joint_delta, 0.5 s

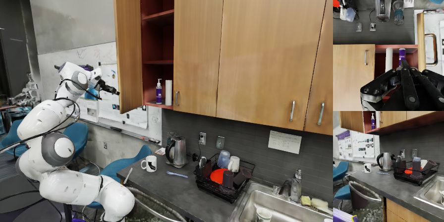R joints -23 -53 36 -108 -10 115 42, 392 185 662, 79 -40 -47, 45 89 -1, 1. Camera -590 -442 794, 93 29 -22, 29 -96 0

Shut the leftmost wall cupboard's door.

R253595732797503349588500
